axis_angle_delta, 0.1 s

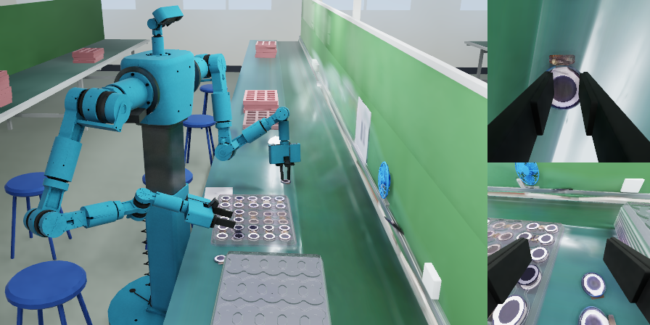R 367 -236 130, 84 43 -34, 46 -89 0, 68. L 374 451 25, 11 -18 -98, -85 -53 0, 23. Camera 938 -1680 900, -32 88 -34, 94 34 0

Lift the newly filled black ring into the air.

right position: 0.0 -0.2 -0.2; rotation: 0.54 0.44 -0.71 0.1; gripper: 6.8
left position: 0.1 0.0 0.1; rotation: 0.91 -0.40 0.11 0.4; gripper: 2.2
